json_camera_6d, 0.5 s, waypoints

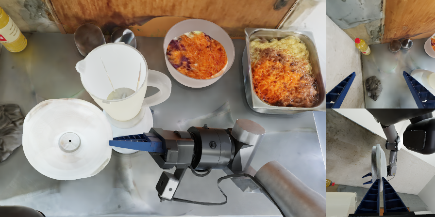R -87 61 450, -94 -9 -33, 31 17 -94, 5. L -450 -235 455, 4 -25 97, 99 14 0, 101. Camera 873, 5 -35 -94
{"right": {"position": [-0.087, 0.061, 0.450], "rotation": [-0.139, 0.982, 0.128, 0.311, 0.166, -0.936], "gripper": 0.005}, "left": {"position": [-0.450, -0.235, 0.455], "rotation": [0.135, -0.958, -0.254, 0.990, 0.139, -0.001], "gripper": 0.101}}

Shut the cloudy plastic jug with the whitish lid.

{"right": {"position": [-0.042, -0.040, 0.445], "rotation": [-0.522, 0.822, -0.226, 0.086, -0.212, -0.973], "gripper": 0.000}, "left": {"position": [-0.450, -0.235, 0.455], "rotation": [0.135, -0.958, -0.254, 0.990, 0.139, -0.001], "gripper": 0.101}}
